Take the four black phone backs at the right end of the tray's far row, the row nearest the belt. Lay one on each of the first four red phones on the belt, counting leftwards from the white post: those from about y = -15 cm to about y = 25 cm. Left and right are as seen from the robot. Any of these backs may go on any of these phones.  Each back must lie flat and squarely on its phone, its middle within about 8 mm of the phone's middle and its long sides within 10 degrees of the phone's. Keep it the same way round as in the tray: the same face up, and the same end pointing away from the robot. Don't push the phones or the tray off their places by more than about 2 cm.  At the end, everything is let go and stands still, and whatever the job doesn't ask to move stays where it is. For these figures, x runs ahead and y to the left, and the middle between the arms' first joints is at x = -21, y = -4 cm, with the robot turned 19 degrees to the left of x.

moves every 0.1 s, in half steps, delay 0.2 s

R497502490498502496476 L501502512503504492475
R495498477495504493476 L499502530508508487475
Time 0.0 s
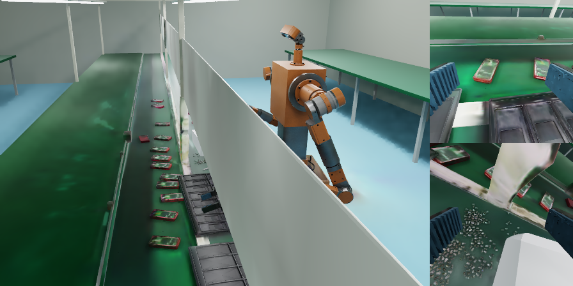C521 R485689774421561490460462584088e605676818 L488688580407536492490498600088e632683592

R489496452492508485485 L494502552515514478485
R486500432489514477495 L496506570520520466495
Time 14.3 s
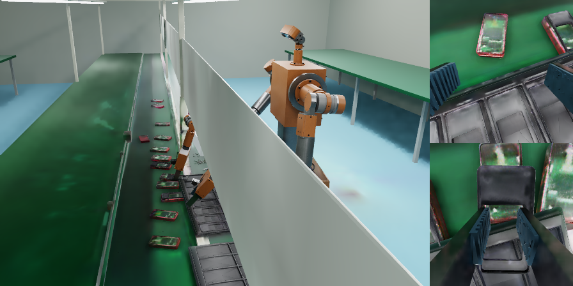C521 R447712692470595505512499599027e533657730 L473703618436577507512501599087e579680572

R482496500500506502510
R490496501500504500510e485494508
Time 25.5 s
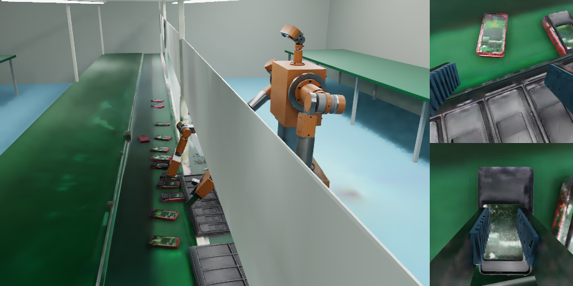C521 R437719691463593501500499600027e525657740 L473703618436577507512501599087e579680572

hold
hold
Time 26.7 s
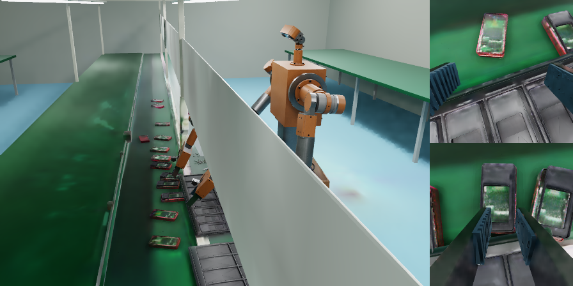C521 R452707697453588498497501600034e541671747 L473703618436577507512501599087e579680572

R612486545498492520540
R592490541498496516529e605540548
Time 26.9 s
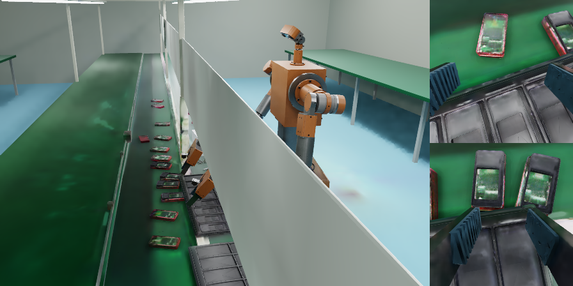C521 R463705702446584496494500600059e553678754 L473703618436577507512501599087e579680572

R575498535501496510516e586526538
R552496522501496508500
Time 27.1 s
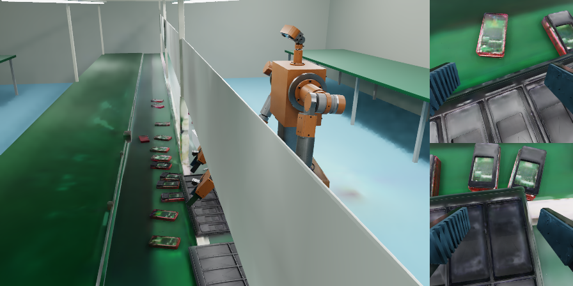C521 R474705707441580496492500600084e563683760 L473703618436577507512501599087e579680572

R532494516499498506500
R521500510
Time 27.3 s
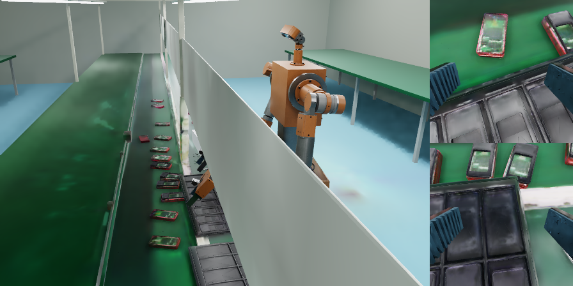C521 R480704709438578494491500600088e570685763 L473703618436577507512501599087e579680572

R511498505500500502500
R506500501
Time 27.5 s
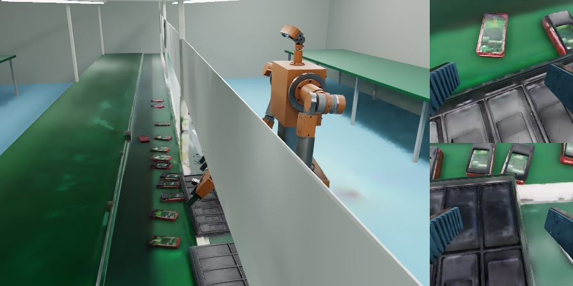C521 R482703710437578494490500600088e573686765 L473703618436577507512501599087e579680572

hold
hold
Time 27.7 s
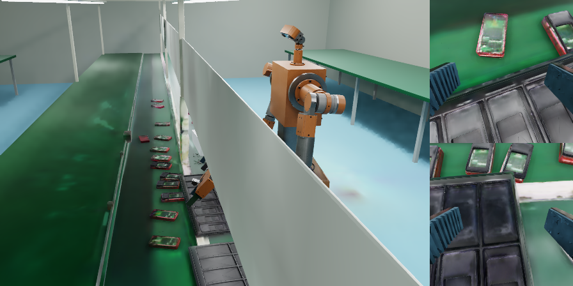C521 R482703710437577494490500600088e573686766 L473703618436577507512501599087e579680572

hold
hold
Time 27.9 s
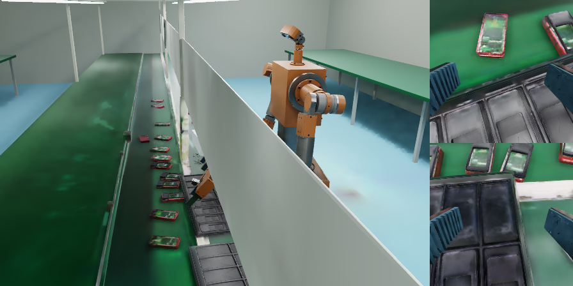C521 R482703710437577494490500600088e574686766 L473703618436577507512501599087e579680572

hold
hold
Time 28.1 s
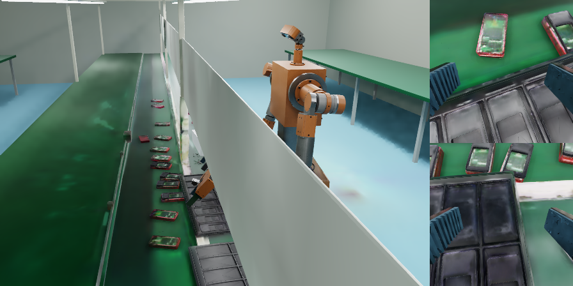C521 R482703710437577494490500600088e574686766 L473703618436577507512501599087e579680572

hold
hold
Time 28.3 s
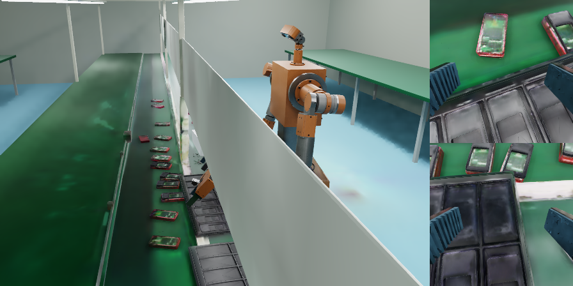C521 R482703710437577494490500600088e574686766 L473703618436577507512501599087e579680572

hold
hold
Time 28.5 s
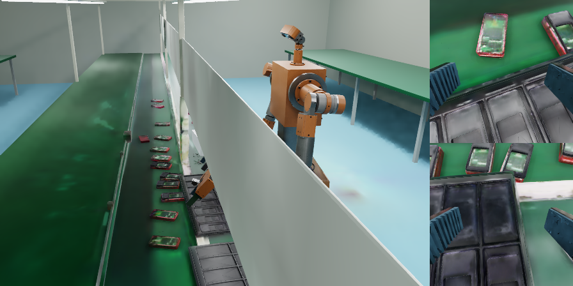C521 R482703710437577494490500600088e574686766 L473703618436577507512501599087e579680572

hold
hold
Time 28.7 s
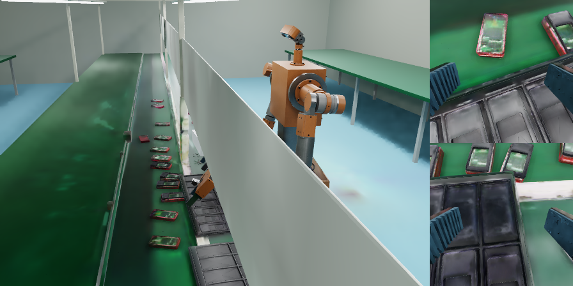C521 R482703710437577494490500600088e574686766 L473703618436577507512501599087e579680572

hold
hold
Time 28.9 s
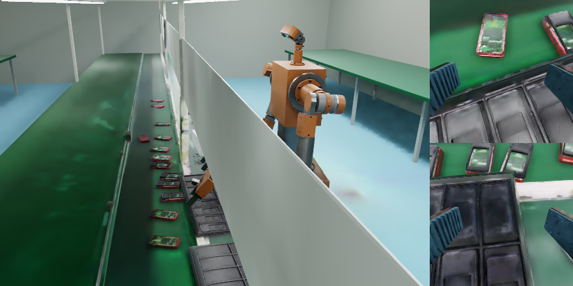C521 R482703710437577494490500600088e574686766 L473703618436577507512501599087e579680572

done
